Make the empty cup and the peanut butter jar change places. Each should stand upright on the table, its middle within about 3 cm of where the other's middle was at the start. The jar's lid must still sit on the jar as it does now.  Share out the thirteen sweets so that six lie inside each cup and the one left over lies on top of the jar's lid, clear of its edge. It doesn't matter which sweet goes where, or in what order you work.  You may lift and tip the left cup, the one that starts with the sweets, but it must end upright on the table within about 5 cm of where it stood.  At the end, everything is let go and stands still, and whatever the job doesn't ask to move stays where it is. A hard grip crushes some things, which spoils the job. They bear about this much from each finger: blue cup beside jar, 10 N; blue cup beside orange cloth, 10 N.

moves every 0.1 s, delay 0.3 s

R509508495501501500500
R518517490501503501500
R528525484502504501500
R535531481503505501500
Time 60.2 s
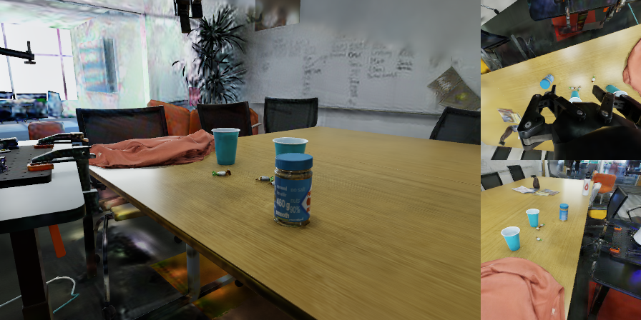C513 R474473425513598488461516591087e366362389

R540533481503504501500
R533524488502503500500
R533523489503503501500
R535524490503503501500
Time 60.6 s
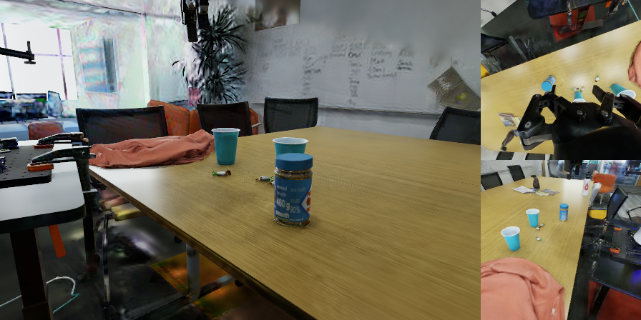C513 R480480420511599489465514593087e372362391

R538526487504504501500
R532521489503503500500
R534524488503503500500
R535525487503503500500
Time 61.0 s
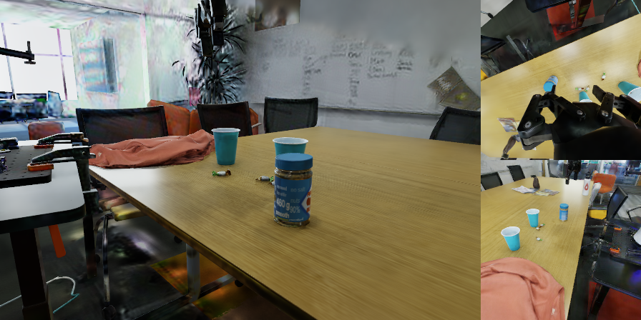C513 R487488416510599491469512594087e382363394

R539528485503503500500
R532522488503502500500
R534525488503503500500
R535526488503503501500
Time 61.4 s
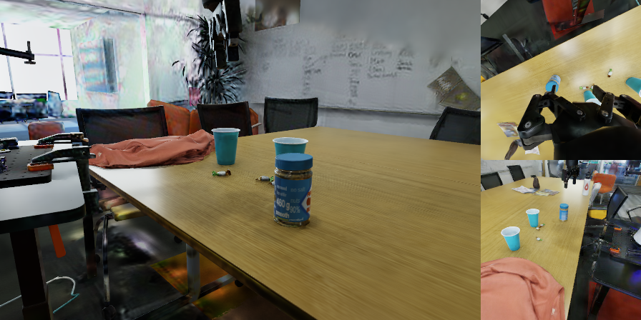C513 R495495411509599492472510596087e392366396

R539529485503504501500
R533523488502503500500
R535526487502503500500
R536528487503503500500
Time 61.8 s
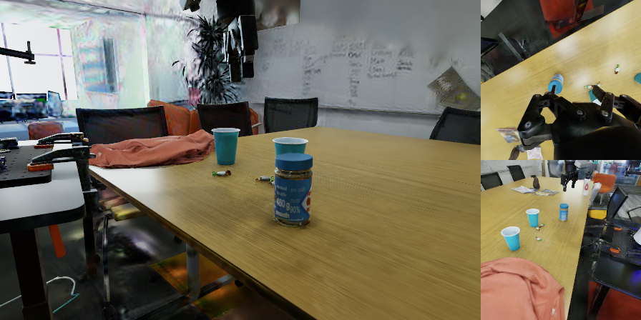C513 R502502407507600494476507597087e402370397

R539531485504504500500
R533524488503503499500
R533526489503503500500
R531526491503502500500
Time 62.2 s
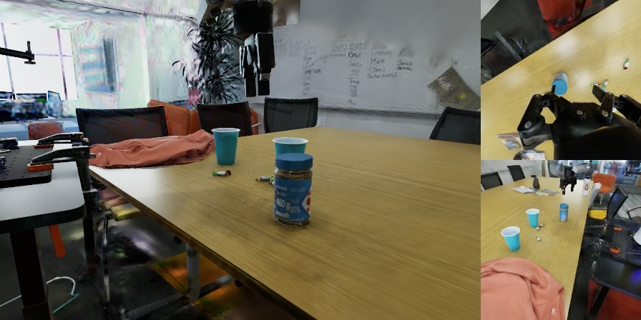C513 R509510403505600496480505598087e411375398

R531525492503502500500
R529523493503502500500
R525518495503502499500
R521515497503501499500
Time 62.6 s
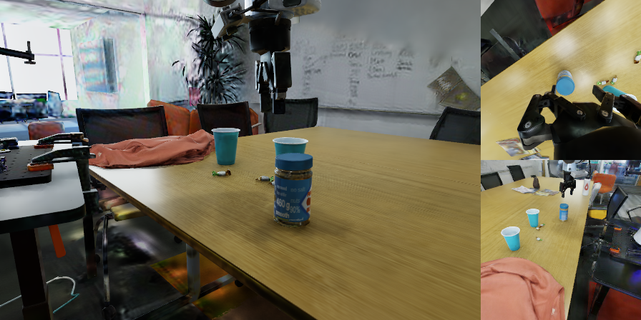C513 R516518399504600497484504599087e420381398

R518513499
R516511500502501499500
R515510500
R514509500
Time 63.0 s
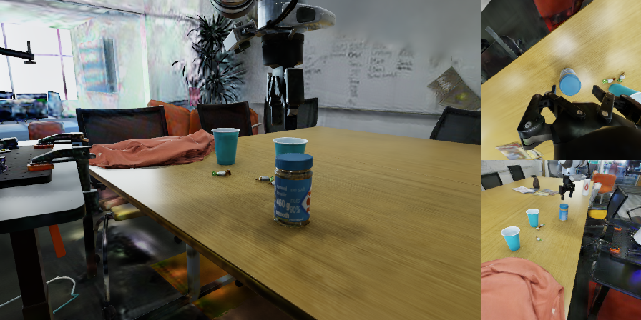C513 R520523396503600498486503599087e425386398

R514508500503501499500
R513508500503501499500
R512507500503501499500
R511505500
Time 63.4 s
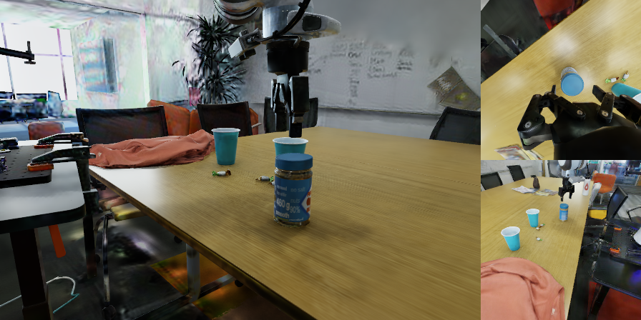C513 R522526396503600498486503599087e427389398

R509502502
R508500502
R507499503
R507499503
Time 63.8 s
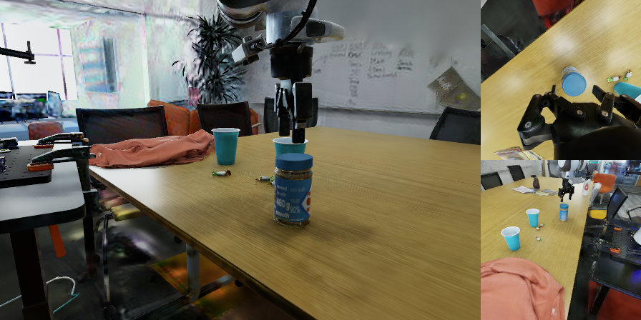C513 R523528395502600498488502599087e429390397

R506500502
R504500500
R502501500
hold
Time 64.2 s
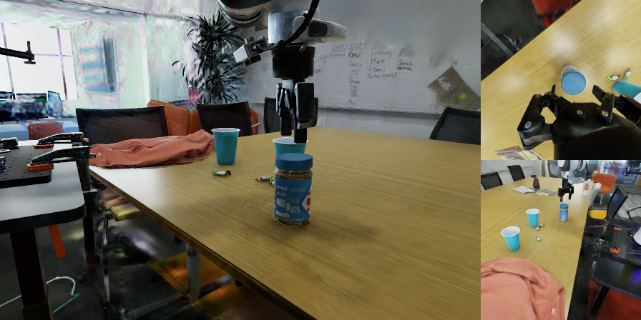C513 R524528396503600500487501599087e429391397

hold
hold
hold
hold
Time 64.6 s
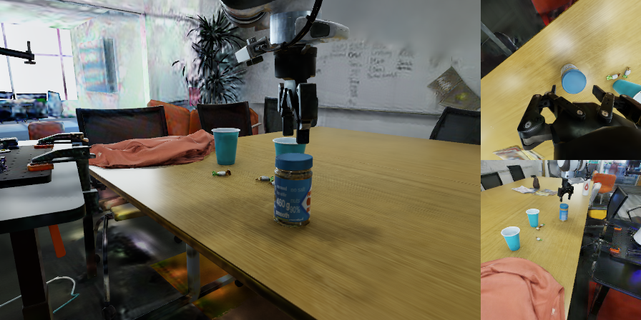C513 R525528396503600500487500599087e430392397

hold
R500502501
R500505501
R500512503
R500518504
R500525504
R501530503
R502531501
R502531500
R503526500
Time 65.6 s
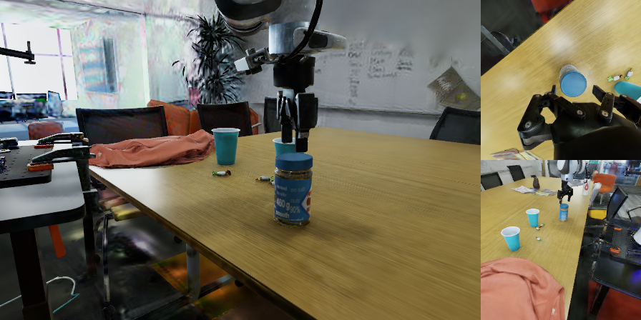C513 R524534397503600500487500599087e432394397

R503521500
R503513500
R503508500
R503503500
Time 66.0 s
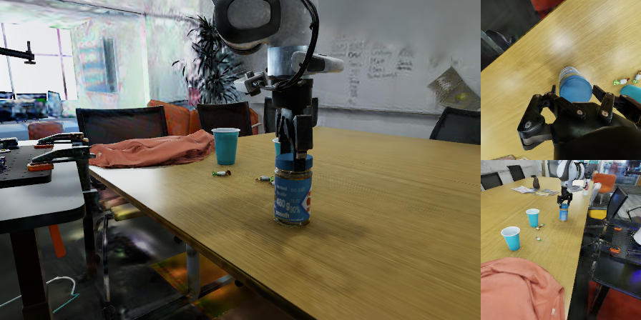C513 R524543397503600500487500599087e435399398

R502500500
hold
hold
hold
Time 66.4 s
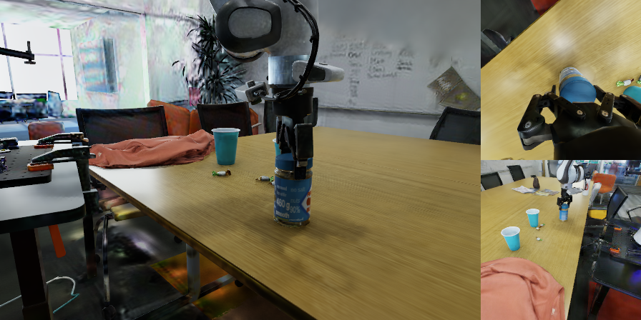C513 R525545397503600500487500599087e437401398

hold
R500500500500500500460
R500500500500500500460
R500500500500500500460
R500500500500500500460
R499500500500500500460
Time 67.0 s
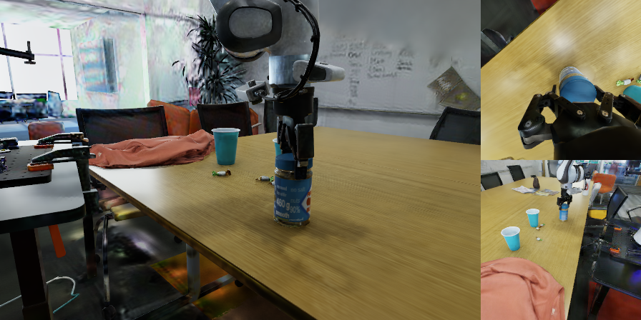C513 R525545397504600500487500599076e437401398

R499500500500500500460
R499500500500500500460
hold
hold
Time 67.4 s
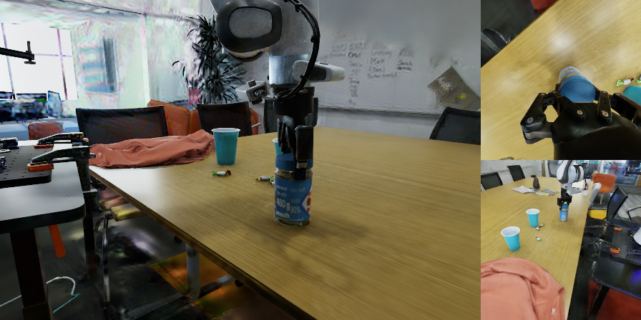C513 R525545397504600500487500599074e437401398

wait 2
R499490500
R499479500
R499468500
R499458500
R498460500
R495466499
R492475498
R490482498
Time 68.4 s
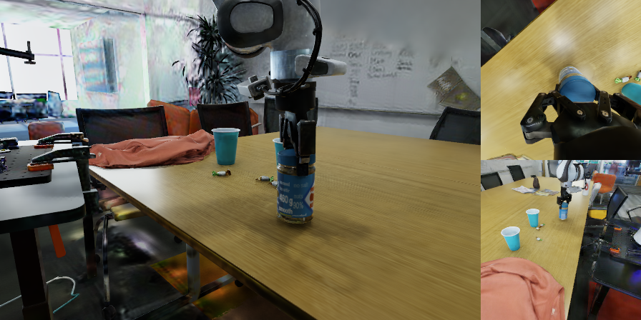C513 R527540397505600501487500599074e436399397

R490485497
R491485497
R493485497
R495487498
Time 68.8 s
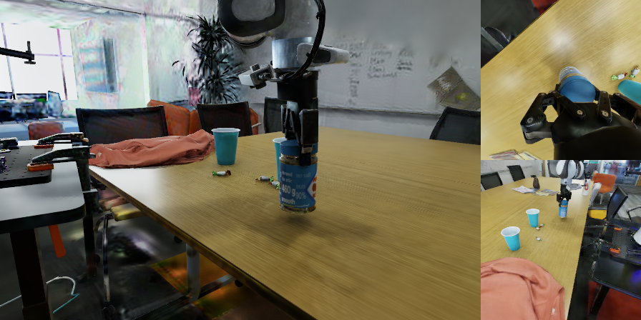C513 R527538398505600501487500599074e434397397

R497492499
R498498499
R499502500
R501504500
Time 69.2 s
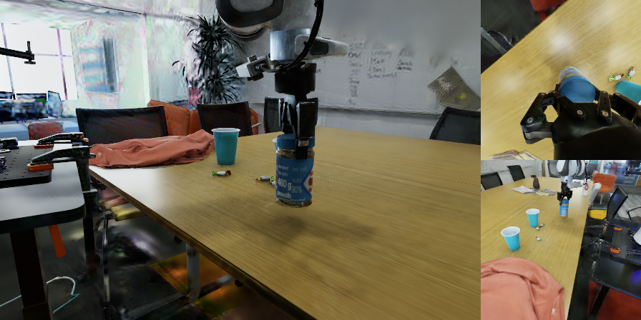C513 R525533397504600501488499599074e432394397

R502504500
R503503500
R504503500
R504503500
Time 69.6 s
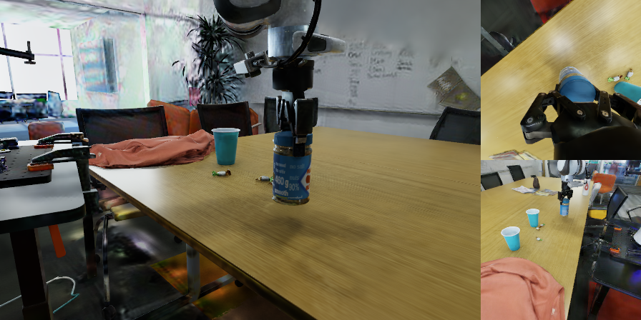C513 R524533397503600501487500599074e432393397

R504503500
R504503500
R504503500
R504502500
R504502500
R505501500
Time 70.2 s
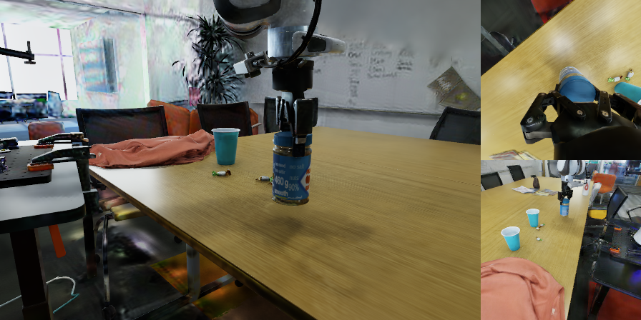C513 R524534397503600500487500599074e432394397

R504500500
R503500500
hold
hold
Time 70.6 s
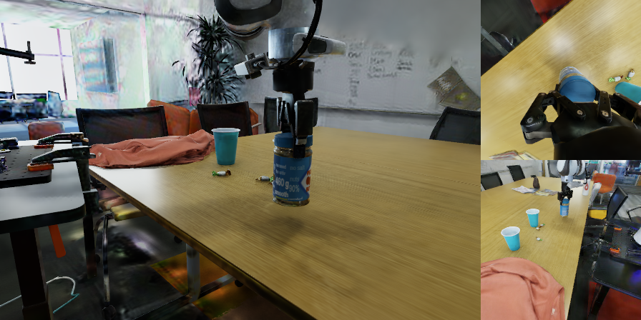C513 R525534397503600500487500599074e432394397

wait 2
R502500502
R505500504
R514500508500499500490
R521500512
R531501517500497501490
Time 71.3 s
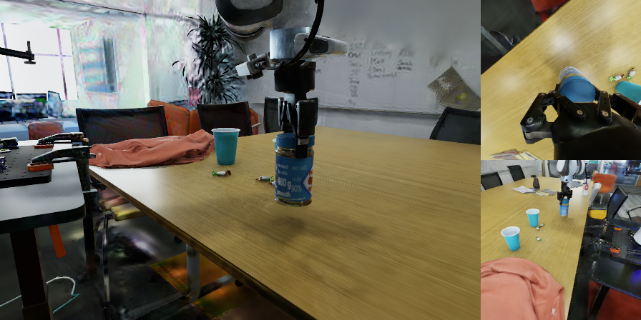C513 R525534397504600500487500599074e433395398

R537501521500497502490
R529502517500498502490
R532503518500498503490
R534503518500497503490
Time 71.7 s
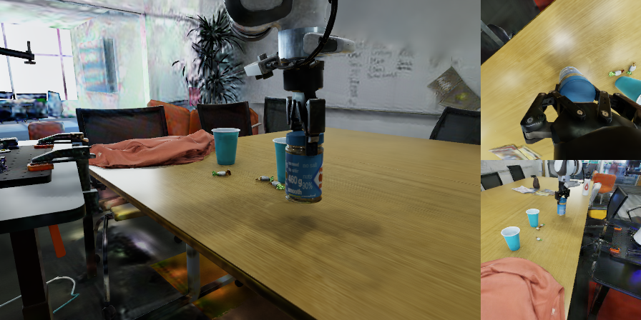C513 R533533401506600500485501599074e435398399

R531503516501498503490
R535502519501498503490
R538503521501497503490
R530503517501498503490
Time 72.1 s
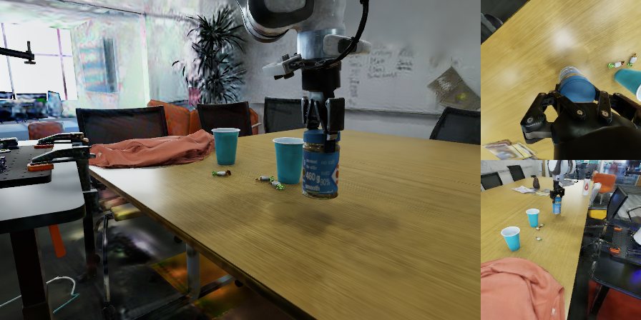C513 R543533406506600499483502598074e439405401

R530504517501498502490
R529505516501498502490
R525506514501498502490
R521508512501499502490
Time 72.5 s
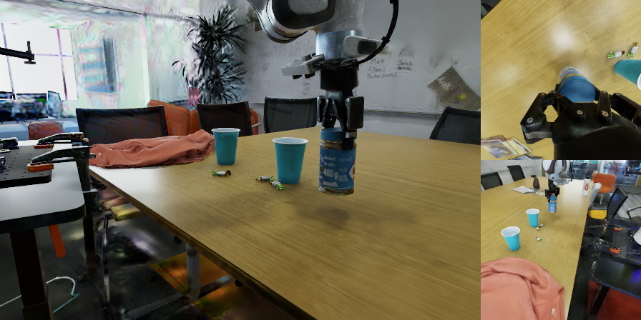C513 R552533411506600499480502598074e443414402

R513512508
R507515504501500503490
R503517502502500503490
R501517501502500503490
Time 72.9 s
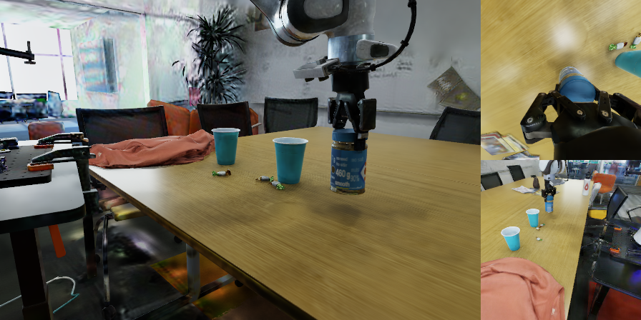C513 R558535414506600499479502598074e445421403

R500516501502500503490
R499515501502500503490
R499512500502500502490
R499509500502501502490
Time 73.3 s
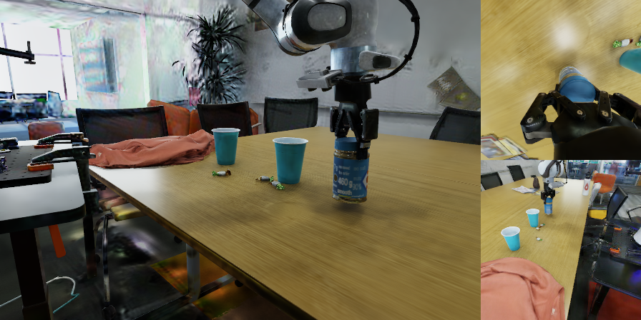C513 R559540415506600499479502598074e446427404

R500505500
R501502500
hold
hold
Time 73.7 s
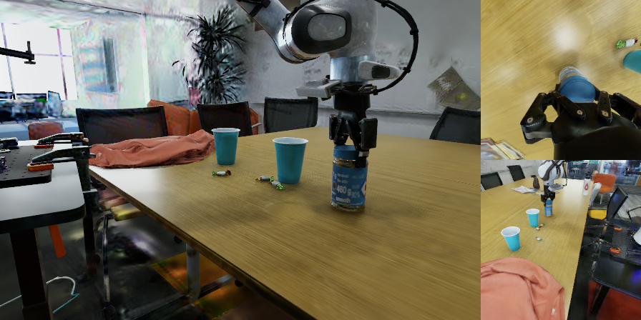C513 R559544415505600499479503598074e447430404

R499500500502500502514
R499500499502500502514
R498500500502500502514
R497502500502500502508
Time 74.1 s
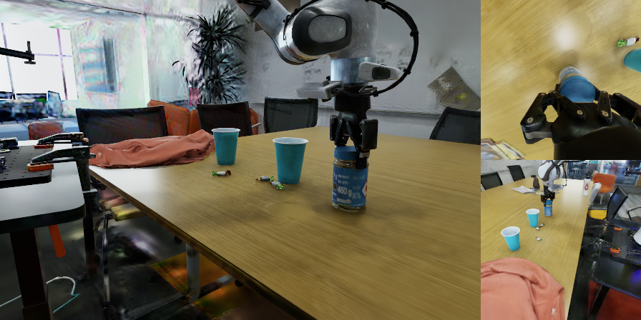C513 R559544415505600499479503598074e447431404

R495505500
R495506500
R496506500
R498504500
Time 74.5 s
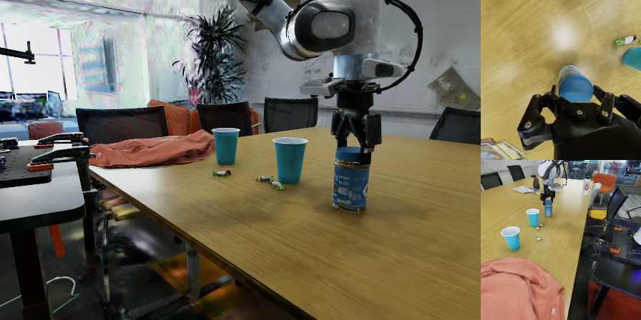C513 R560543415504600500480501598088e447431403

R499502500
hold
hold
hold
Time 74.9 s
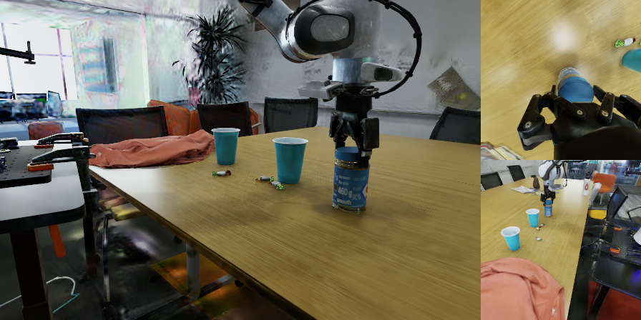C513 R559545415503600501480500598088e447432403

hold
R500485500
R500471500
R499460500502503502500
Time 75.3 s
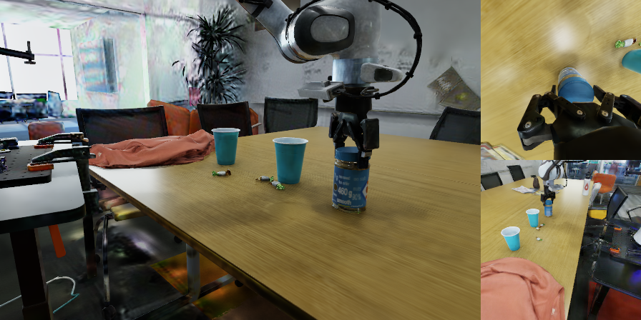C513 R559544415503600501479500598088e447431402

R497454500503506504500
R489461499507512508500
R484470501512518510500
R477482503515521512500
R474489504516523512500
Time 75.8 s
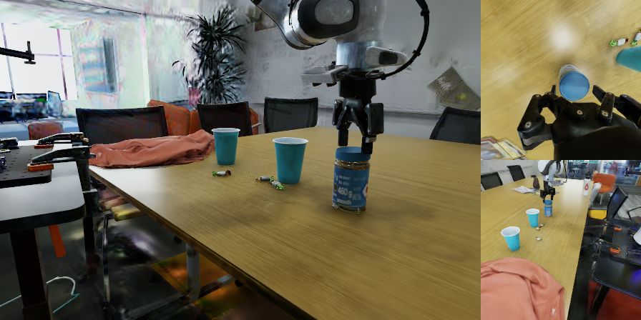C513 R560536415503600501480499598088e447428402

R471494506516524513500
R468495509516524513500
R466496511516524514500
R465496512515524514500
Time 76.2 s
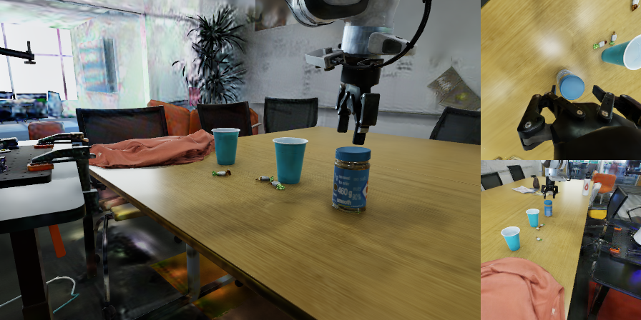C513 R555530414493598516502484599088e447425397

R465497512515524514500
R465498513515524514500
R465499513515524515500
R465500513515524515500
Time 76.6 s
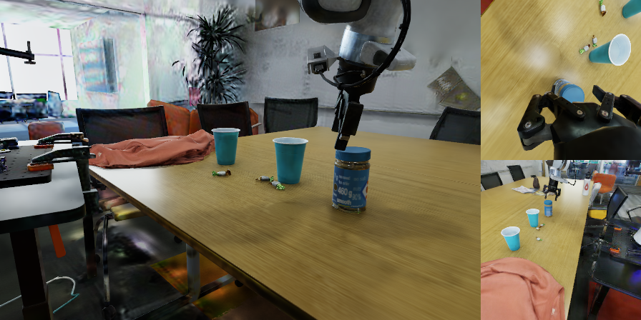C513 R549532415487594532525472593088e446423392

R466501513515525515500
R467502514515525515500
R469503514515525514500
R472504514514525514500
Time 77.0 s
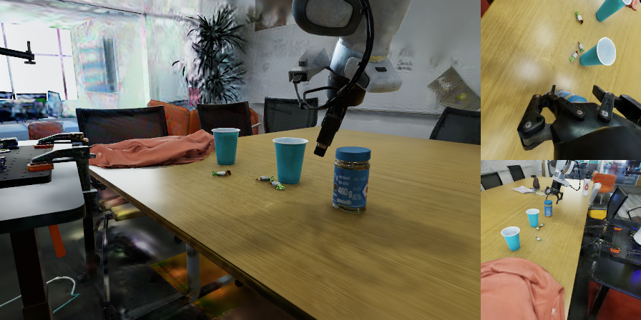C513 R541534418484586549548463580088e446421387

R474505514514526514500
R476506514513526514500
R477507514513526514500
R478508514512526514500
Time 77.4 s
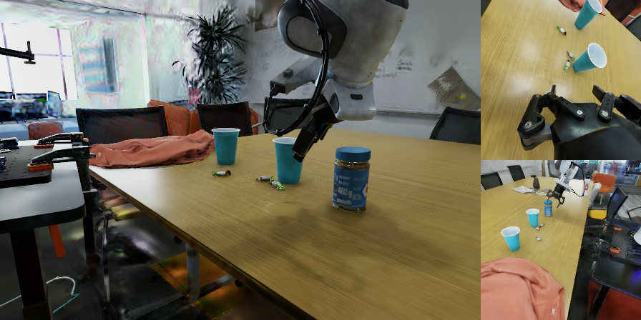C513 R534537422485574565568460561088e445420382

R480510514512526514500
R481511514512526515500
R483513515512525515500
R485515515513525515500
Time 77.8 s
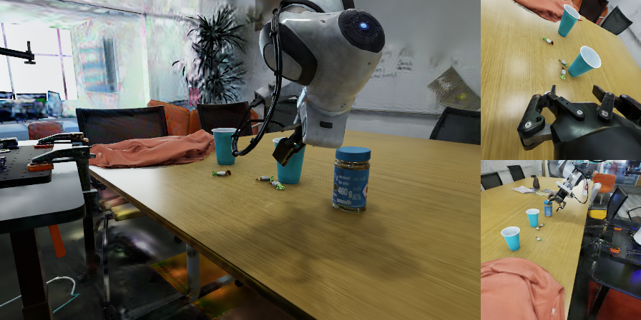C513 R530540426491564577582461542088e445420378

R488517516513526515500
R490518516513526516500
R492519517513526516500
R494519517513525516500
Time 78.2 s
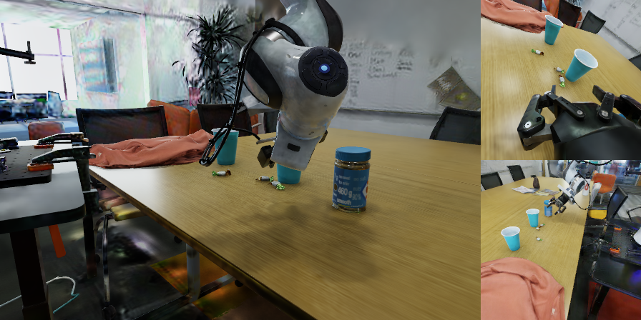C513 R526543432503550587594468515088e444422374

R495515511508519513500
R496514509507517512500
R498512508507516512500
R499512509507516512500
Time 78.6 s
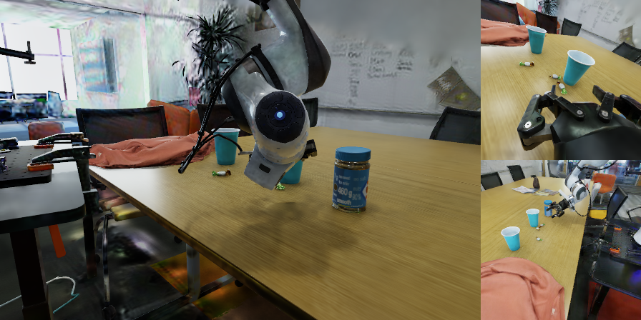C513 R525547438516539591597479491088e444426370

R497511506505513510500
R497512504504512510500
R497511504504512509500
R498511504504512510500
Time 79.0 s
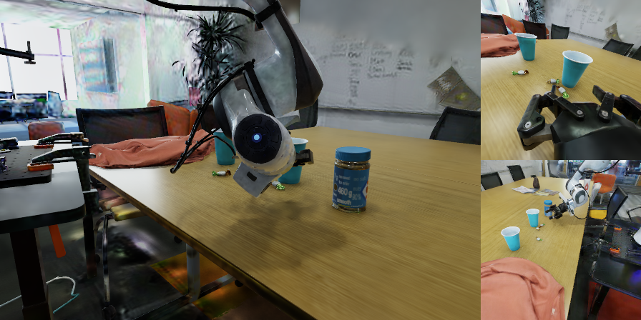C513 R525549441524533591597487479088e445429368

R497511505504512510500
R497512505504512510500
R496511503503509508500
R494510500501507507500
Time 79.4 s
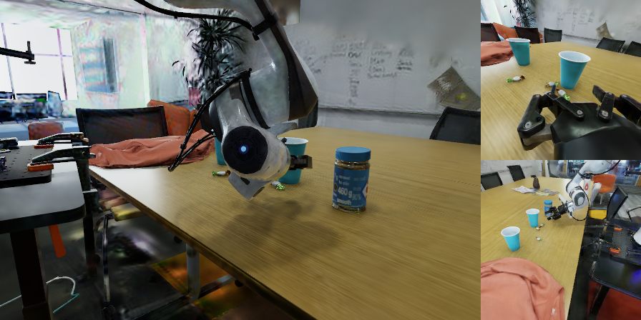C513 R527550443531529591595493470088e445431368

R494509498500505506500
R495508497499504505500
R494508497499504505500
R494508497499504505500
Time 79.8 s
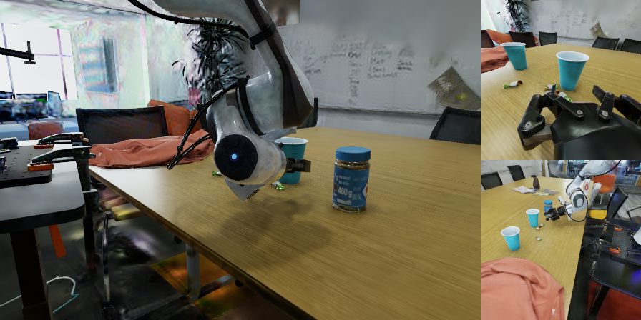C513 R527551445534527590594496466088e445433367

R494506498499503504500
R495504499500502503500
R497501499
hold
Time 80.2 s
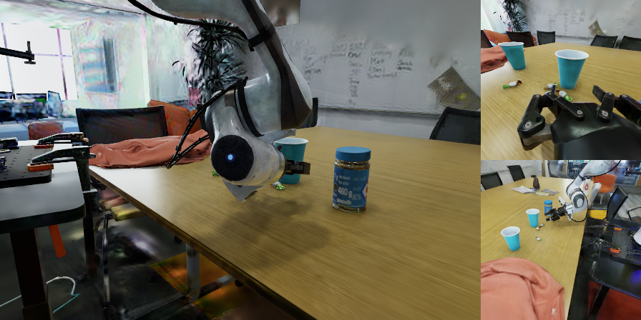C513 R526552444535529589593499463088e445433367

hold
hold
hold
hold
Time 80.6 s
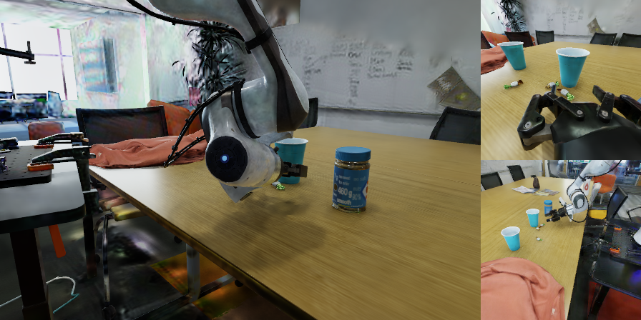C513 R525553444536529589593500462088e445433367

R506503508
R512506516
R519510524
R524515531
R525516536
R525516538
R520514527
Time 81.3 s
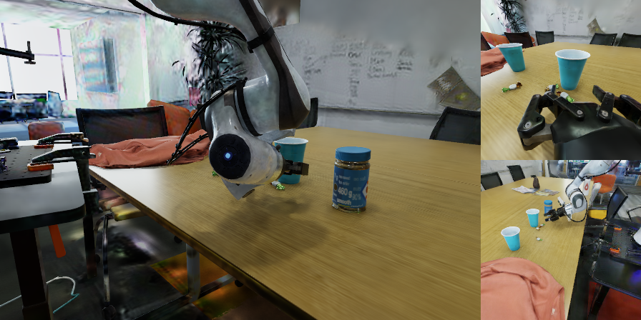C513 R528552448536529589593501462088e445434369

R518512524
R517510520
R517509519
R514509516
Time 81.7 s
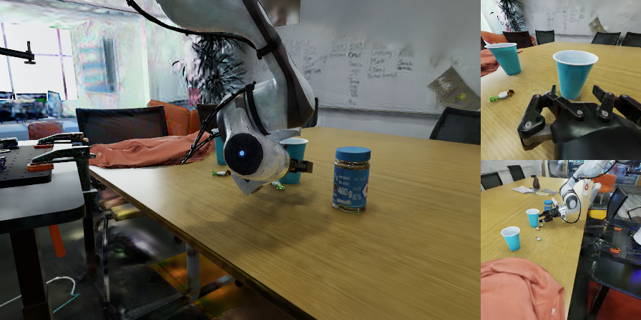C513 R532554458535529589593501463088e447438375

R511508515
R509508514
R508507513
R507507513
